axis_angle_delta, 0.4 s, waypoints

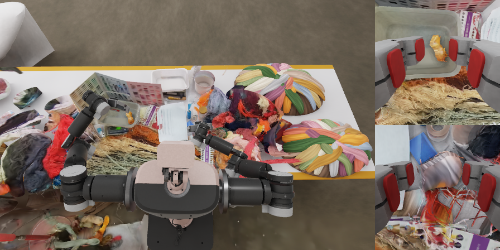R 539 -96 43, 41 7 -91, 14 -99 -1, 89. L 576 392 224, 38 -10 -92, -17 -98 4, 46. Camera -170 -33 1473, 46 0 -89, 2 -100 1

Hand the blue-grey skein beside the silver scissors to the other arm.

right position: 1.1 -0.5 0.3; rotation: -0.22 0.59 0.78 3.8; gripper: 8.9
left position: 0.0 0.0 0.0; gripper: 4.6
